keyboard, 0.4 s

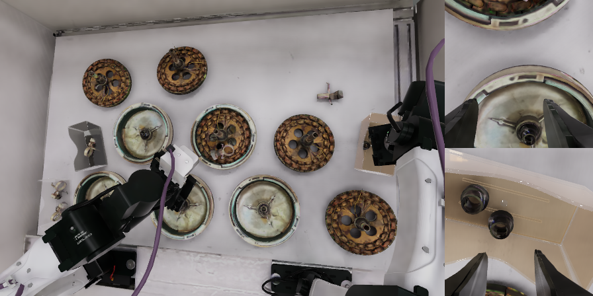R 256 624 52, 35 94 2, 10 -1 -99, 34. L -204 550 -21, 34 83 43, 78 1 -63, 46. Camera 698, -19 98 9, 98 19 0

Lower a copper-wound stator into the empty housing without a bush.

R> a23 r27 s23 i1 q15 j1
